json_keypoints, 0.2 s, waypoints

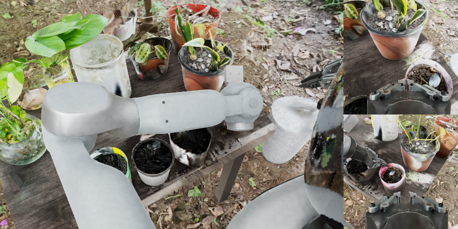R 394 -345 253, 52 42 -74, 63 -77 0, 18. L 506 -162 114, 57 -23 -79, -36 -93 1, 4. Camera 5 201 863, 56 -22 -80, -37 -93 0
{"right": {"points": [331.5, -395.8, 341.7, 382.5, -330.2, 253.1, 406.4, -359.5, 253.2]}, "left": {"points": [437.9, -134.7, 208.2, 502.1, -173.2, 113.7, 510.7, -151.1, 113.5]}}

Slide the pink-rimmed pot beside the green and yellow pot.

{"right": {"points": [331.4, -395.9, 341.5, 382.4, -330.1, 253.0, 406.3, -359.5, 253.1]}, "left": {"points": [440.6, -132.1, 210.2, 505.5, -168.9, 115.7, 512.8, -150.2, 115.5]}}
